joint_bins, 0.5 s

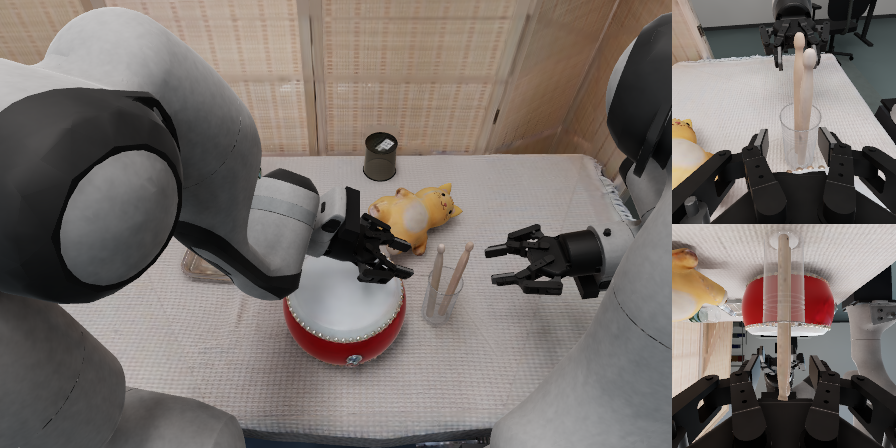R joints 18 11 -58 -147 54 83 -29, 314 -260 186, 5 96 -28, -100 5 0, 48. L joints -11 -1 -15 -152 -97 125 103, 337 -95 180, -4 -89 -46, -100 6 -1, 50. Camera -113 24 804, 65 0 -76, -2 -100 -2

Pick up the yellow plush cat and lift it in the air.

148 110 143 145 110 161 169 166 139 92 133 121 169 150 74 240
